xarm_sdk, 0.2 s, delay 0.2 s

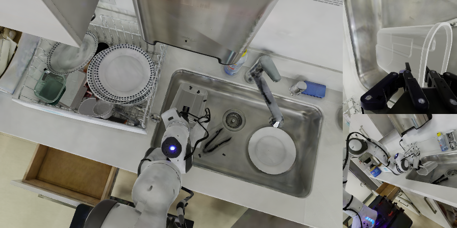R 701 -49 -10, 54 -5 -84, -84 4 -54, 27. Camera 465 -50 1077, 20 6 -98, 28 -96 0
arm.set_servo_cartesian([700.6, -48.7, -9.7, -147.4, -1.2, -93.4])
arm.set_gripper_position(261)

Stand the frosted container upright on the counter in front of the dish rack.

arm.set_servo_cartesian([782.7, -53.7, 61.5, -144.9, -1.1, -92.6])
arm.set_gripper_position(0)
